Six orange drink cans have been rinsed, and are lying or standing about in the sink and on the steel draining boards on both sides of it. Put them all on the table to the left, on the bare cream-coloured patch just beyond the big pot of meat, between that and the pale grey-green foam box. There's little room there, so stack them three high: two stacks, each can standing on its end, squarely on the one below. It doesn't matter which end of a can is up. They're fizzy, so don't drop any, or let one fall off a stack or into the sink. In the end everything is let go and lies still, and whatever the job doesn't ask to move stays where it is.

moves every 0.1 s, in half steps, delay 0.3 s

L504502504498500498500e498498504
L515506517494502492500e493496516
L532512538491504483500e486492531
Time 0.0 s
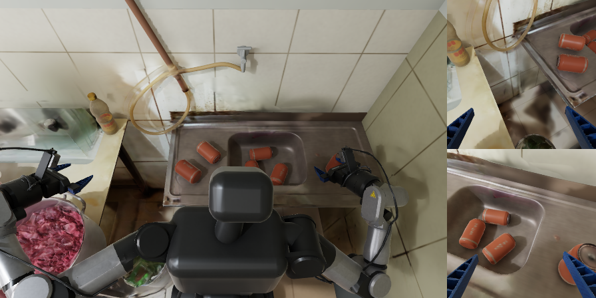C556 R608730387470558576592497538101e617726282 L376702360537557573590498455101e391680266

L549518555485504477500e479488547
L565524566477504473500e477484561
L580528572470504468500e476480577
L594534577464504466500e479476591
L604542576458502466500e485472601
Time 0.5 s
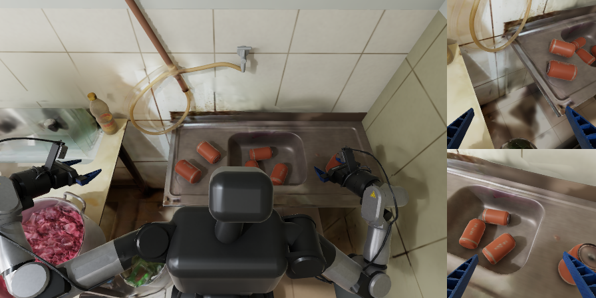C556 R608730387470558576592497538101e617726282 L386706370548558566587479455101e388677275

L612550572450498469500e494470610
L617556564443496473500e504468616
L619558554439494477500e516468621
L616568542435488484500e528468622
L612574534432484492500e542470618
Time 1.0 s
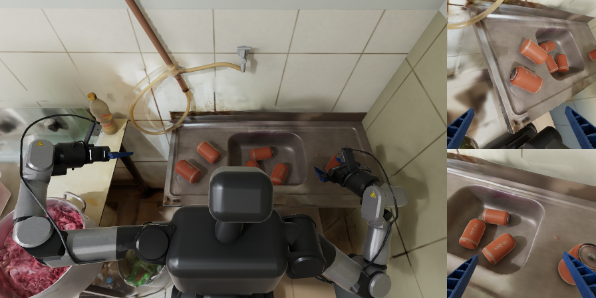C556 R608730387470558576592497538101e617726282 L413716389566563542575439474101e387670300

L603572526434482500500e556464615
L591572519439480509500e566466608
L576574510443476515500e573472596
L562570507447472519500e579474586
L548568505453472524500e582478576
